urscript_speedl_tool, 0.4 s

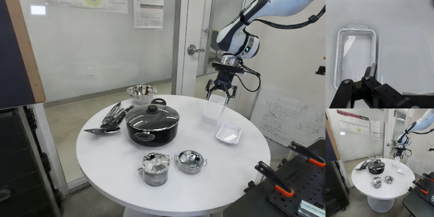R 273 373 822, -30 87 -39, -86 -7 50, 79. Camera 518, 1 45 89, 100 -3 0

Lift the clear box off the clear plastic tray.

speedl(in_tool([0.013, 0.067, -0.007, 0.03, -0.68, 0.04]), a=5)
rq_move(134)
